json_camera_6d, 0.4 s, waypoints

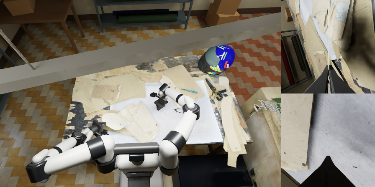R 139 127 1274, -23 70 67, 71 -36 61, 0. L -252 210 1112, 51 -23 83, -32 84 43, 2. Camera 1204, -2 -54 -84
{"right": {"position": [0.139, 0.127, 1.274], "rotation": [-0.670, -0.616, 0.414, 0.706, -0.357, 0.611], "gripper": 0.000}, "left": {"position": [-0.252, 0.210, 1.112], "rotation": [0.799, 0.487, -0.352, -0.321, 0.842, 0.434], "gripper": 0.002}}

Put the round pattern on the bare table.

{"right": {"position": [0.139, 0.127, 1.274], "rotation": [-0.670, -0.616, 0.414, 0.706, -0.357, 0.611], "gripper": 0.000}, "left": {"position": [-0.414, 0.241, 1.104], "rotation": [0.941, 0.267, -0.209, -0.199, 0.934, 0.297], "gripper": 0.000}}
